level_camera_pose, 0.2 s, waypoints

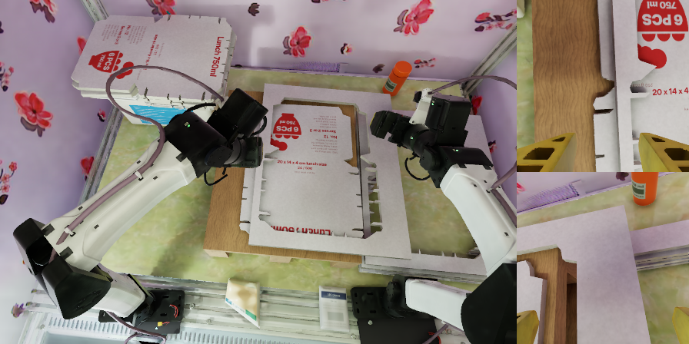R 331 624 412, -3 65 76, 96 22 -15, 86. L -41 587 321, 18 87 45, 98 -13 -13, 39. Camera 803, -1 91 41, 100 2 0
R583656353497565576596522485086 L490647330518587545598487487039

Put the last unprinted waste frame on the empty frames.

R582663350503574567599506488093 L490647330518587545598487487040
